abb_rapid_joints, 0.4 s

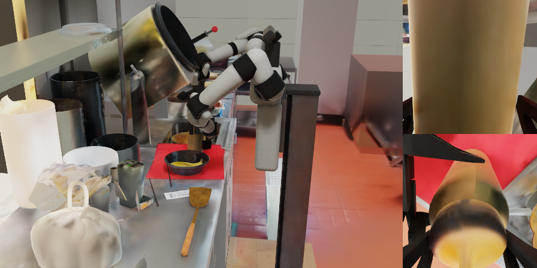R joints -55 87 -56 -132 48 73 -29, 311 -309 344, 0 0 -100, 69 -73 0, 60. L joints -53 -4 -108 -83 -121 20 -39, 318 -299 275, 53 -81 -25, 84 54 2, 88. Camera 23 1727 978, 13 -93 -34, -99 -13 0
T_ROB_R: MoveAbsJ [-54.8,86.9,-56.3,-131.5,47.8,72.6,-29.4], vmax, fine, tool0;
T_ROB_R: g_MoveTo 59.5;
T_ROB_L: MoveAbsJ [-53.0,-4.4,-108.0,-83.1,-120.5,20.4,-39.1], vmax, fine, tool0;
T_ROB_L: g_MoveTo 88.2;

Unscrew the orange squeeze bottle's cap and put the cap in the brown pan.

T_ROB_R: MoveAbsJ [-54.8,87.0,-56.3,-131.5,47.7,72.5,-29.4], vmax, fine, tool0;
T_ROB_R: g_MoveTo 44.7;
T_ROB_L: MoveAbsJ [-54.1,-6.8,-109.8,-80.8,-117.3,22.7,-38.4], vmax, fine, tool0;
T_ROB_L: g_MoveTo 64.2;
